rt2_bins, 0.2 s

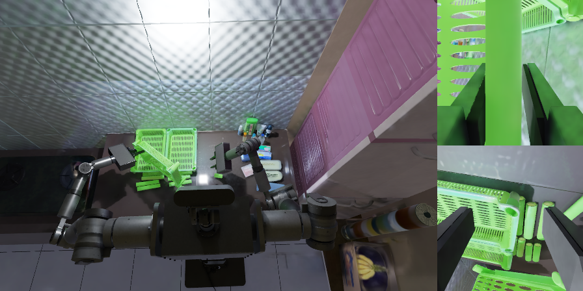R 416 -16 153, 14 52 -84, -98 -3 -19, 40. L 497 383 187, 51 -76 -41, 79 60 -12, 15. Camera -132 -33 1419, 46 -2 -89, -4 -100 0

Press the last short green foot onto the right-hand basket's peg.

0 114 90 81 111 154 89 128 128 128 128 128 128 128 255
